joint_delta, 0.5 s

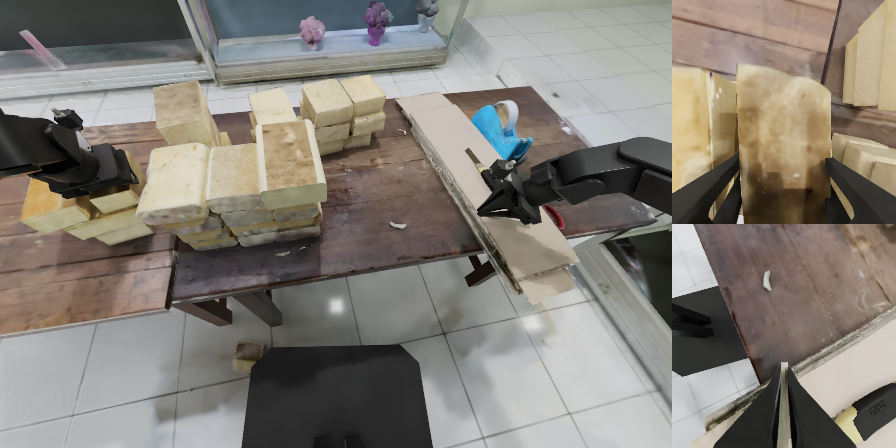R joints -47 60 68 -77 -45 53 26, 515 -318 84, 13 49 -86, 96 -28 -1, 7. L joints 78 -65 -108 92 113 42 -29, 561 458 126, 35 13 -93, 35 -94 0, 65. Torso joints 59. Base. Camera 215 25 545, 51 -3 -86, -2 -100 2

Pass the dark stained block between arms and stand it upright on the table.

R532537463542478485490496 L500500500500500499500498 B500500500
